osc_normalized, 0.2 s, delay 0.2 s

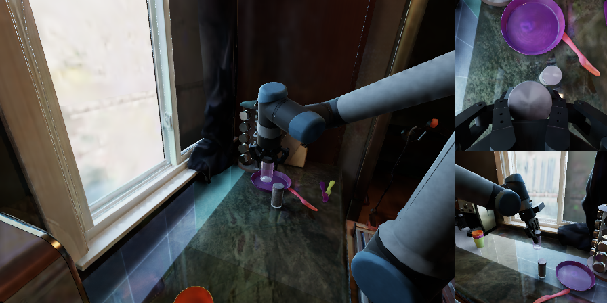R 411 -167 191, 6 -33 -94, -98 -17 0, 39. Camera 240 528 551, 39 -83 -40, -90 -43 1

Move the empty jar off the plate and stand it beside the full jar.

[0.006, 0.015, -0.298, 0.000, 0.000, 0.000, 0.99]
